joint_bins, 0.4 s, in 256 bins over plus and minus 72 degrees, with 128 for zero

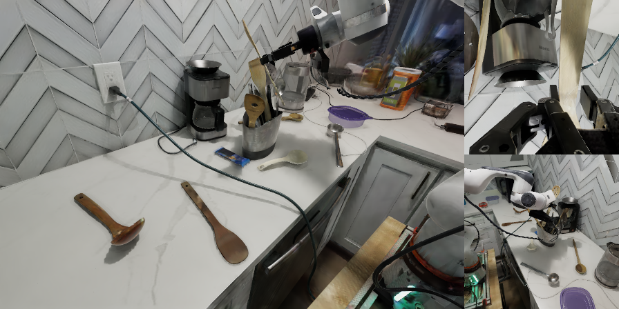R joints -17 -16 4 -125 72 126 -89, 608 31 326, 61 64 -47, -68 73 11, 26. Camera 59 598 465, 65 -54 -54, -61 -79 5

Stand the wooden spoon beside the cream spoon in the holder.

138 128 134 125 150 137 110 0
